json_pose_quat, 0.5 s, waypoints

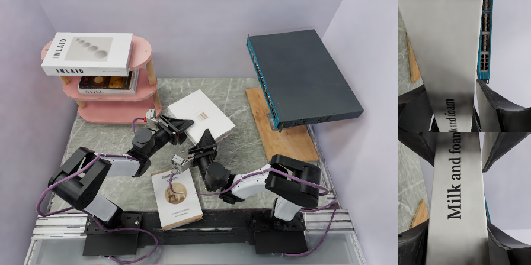R 268 -34 209, 95 32 4, -3 -3 100, 41. L 311 23 213, 71 -71 1, -1 0 100, 49. Camera -179 8 966, 52 -2 -85, -2 -100 2
{"right": {"position": [0.268, -0.034, 0.209], "rotation": [0.416, 0.411, 0.559, 0.588], "gripper": 0.041}, "left": {"position": [0.311, 0.023, 0.213], "rotation": [0.656, 0.651, 0.267, 0.272], "gripper": 0.049}}

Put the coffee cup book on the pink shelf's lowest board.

{"right": {"position": [0.268, -0.034, 0.210], "rotation": [0.415, 0.411, 0.558, 0.589], "gripper": 0.031}, "left": {"position": [0.310, 0.023, 0.214], "rotation": [0.657, 0.650, 0.267, 0.272], "gripper": 0.025}}
